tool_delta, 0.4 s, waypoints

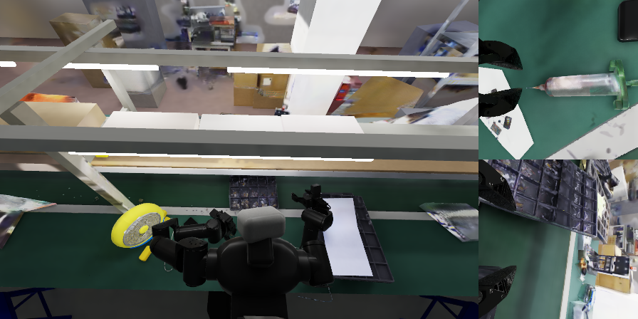R 417 1081 589, -21 59 78, 97 1 25, 92. L -29 1246 338, 13 99 -11, 64 0 77, 32. Camera 1307, 1 78 62, 100 -2 0

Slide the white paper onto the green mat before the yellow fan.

L367477544503482512499
